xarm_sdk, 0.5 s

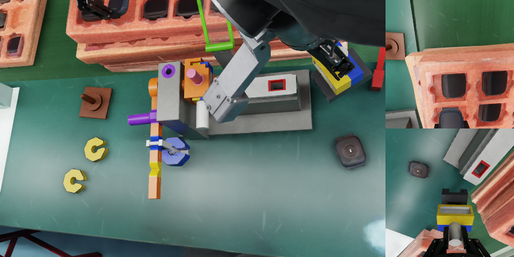R 366 -199 174, 14 -24 -96, 84 55 -1, 20. L 506 177 161, 1 -18 -98, 100 -2 1, 40. Camera 149 -197 696, 21 34 -92, 8 -94 -34
right.set_servo_cartesian([365.9, -198.9, 174.5, -179.2, 16.0, 123.3])
right.set_gripper_position(241)
left.set_servo_cartesian([505.9, 177.4, 160.7, 179.3, 10.4, 89.0])
left.set_gripper_position(486)

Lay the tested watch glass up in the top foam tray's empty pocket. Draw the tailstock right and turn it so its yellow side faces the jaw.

right.set_servo_cartesian([359.5, -183.9, 175.7, -179.5, 15.9, 93.2])
right.set_gripper_position(0)
left.set_servo_cartesian([505.8, 177.4, 160.6, 179.3, 10.4, 89.1])
left.set_gripper_position(301)
